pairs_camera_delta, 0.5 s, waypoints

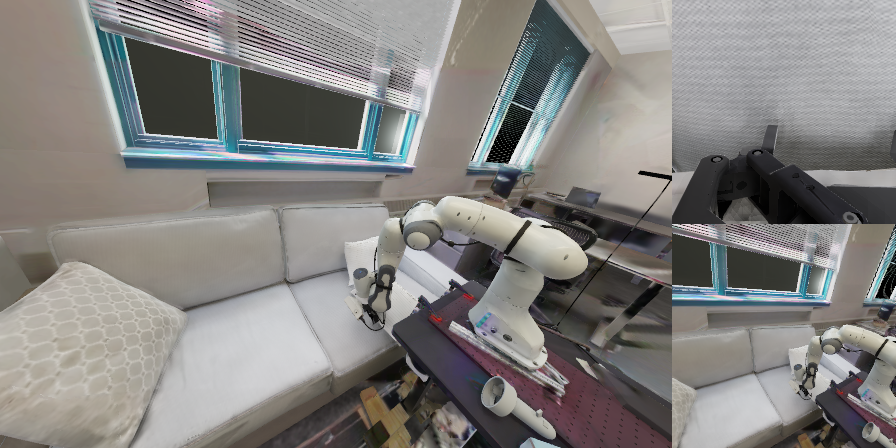R 193 515 1169, 21 83 52, -43 -40 81, 100. Camera 946, 14 -89 -44

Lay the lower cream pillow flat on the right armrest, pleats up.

position x=+73 y=-12 z=+44 rotation rx=-0.7 ry=-1.5 rz=-0.4 grip=-1
